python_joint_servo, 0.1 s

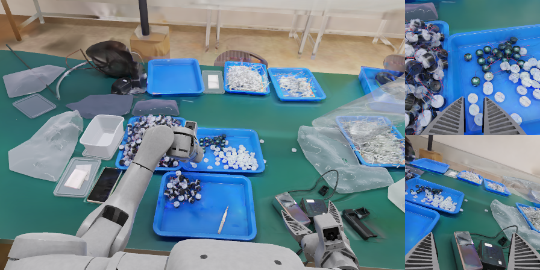R joints -155 6 5 -167 -20 -24 17, 362 -256 182, 93 0 -38, 12 -95 29, 119. L joints 56 9 19 -94 -66 73 56, 669 88 51, 62 -6 -79, -11 -99 0, 28. Camera -109 33 852, 75 2 -66, 6 -100 4
right.servo_j([-2.708, 0.103, 0.089, -2.911, -0.348, -0.419, 0.295])
right.gripper.move(0.119)
left.servo_j([0.978, 0.150, 0.338, -1.639, -1.154, 1.273, 0.985])
left.gripper.move(0.028)

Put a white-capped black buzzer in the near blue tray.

left.servo_j([0.980, 0.148, 0.341, -1.635, -1.153, 1.262, 0.991])
left.gripper.move(0.023)
